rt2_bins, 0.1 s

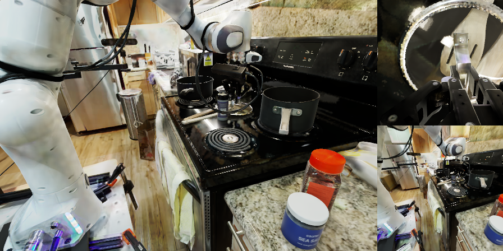R 680 141 35, 7 11 -99, -37 92 7, 17. Camera 149 -483 307, 38 82 -44, 89 -45 -6

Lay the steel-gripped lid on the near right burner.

0 132 130 134 128 128 128 254
